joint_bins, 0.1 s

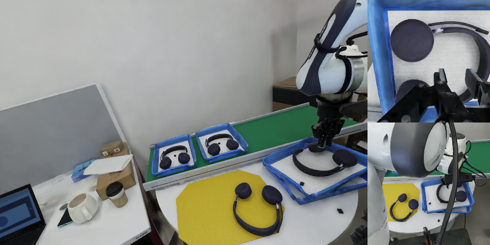R joints -38 25 5 -128 3 148 -36, 434 -268 148, -6 12 -99, 0 99 12, 33. Camera 58 315 599, 90 -17 -40, -28 -93 -24

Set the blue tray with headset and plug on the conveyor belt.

122 135 129 140 130 118 121 92
